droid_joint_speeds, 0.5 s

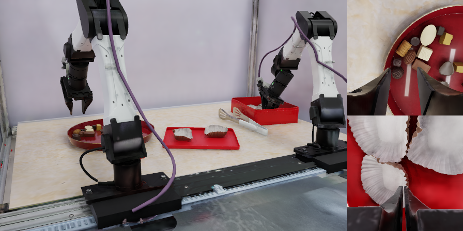R joints -22 116 77 -38 -27 -7, 381 -382 31, 35 35 -87, -14 -90 -42, 2. L joints 5 109 81 -23 0 0, 477 352 102, 62 6 -78, 9 -100 0, 37. Camera -646 478 367, 89 -39 -26, -40 -92 0

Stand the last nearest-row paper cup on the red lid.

[0.02, -0.10, 0.46, -0.56, 0.00, 0.00, 0.99, 0.00, 0.00, 0.00, 0.00, 0.00, 0.00, 0.58]
